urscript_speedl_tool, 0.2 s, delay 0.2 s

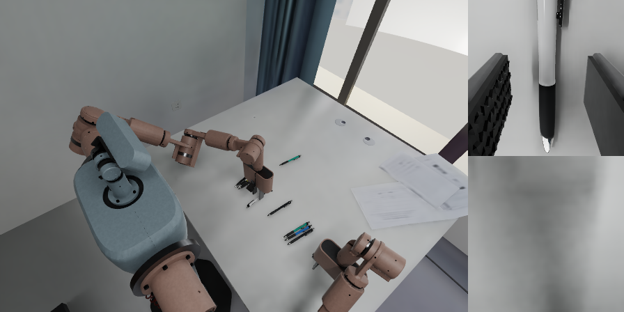R 324 955 242, 0 100 1, 62 1 -78, 82. L 110 1001 606, 7 99 -9, -66 11 75, 35. Camera 1038, 0 77 64, 100 0 0

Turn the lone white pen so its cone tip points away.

speedl(in_tool([0.000, 0.000, 0.000, 0.00, 0.00, 0.00]), a=5) # right
rq_move(4) # right
speedl(in_tool([0.034, -0.008, -0.040, 0.00, 0.00, 0.00]), a=5) # left
rq_move(44) # left
